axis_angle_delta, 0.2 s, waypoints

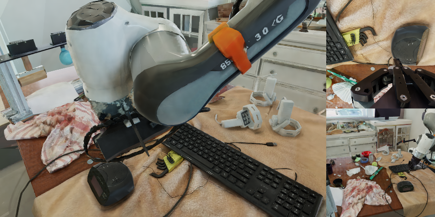R 668 237 147, 20 -25 -95, 47 87 -13, 0. Camera 361 530 509, 46 -72 -52, -85 -53 -3

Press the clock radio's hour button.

position: 0.7 2.3 -3.4; rotation: -0.77 -0.64 -0.05 9.8; gripper: 0.0
